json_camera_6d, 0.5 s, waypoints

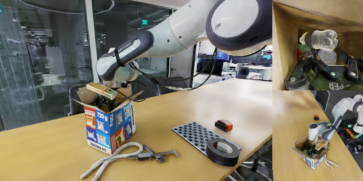R -167 131 709, -25 93 26, -88 -33 34, 72. Camera 489, -2 -96 -29
{"arm": {"position": [-0.167, 0.131, 0.709], "rotation": [-0.409, 0.148, -0.901, -0.879, -0.329, 0.345], "gripper": 0.072}}

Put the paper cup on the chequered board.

{"arm": {"position": [-0.169, 0.150, 0.721], "rotation": [-0.386, 0.169, -0.907, -0.892, -0.320, 0.320], "gripper": 0.072}}
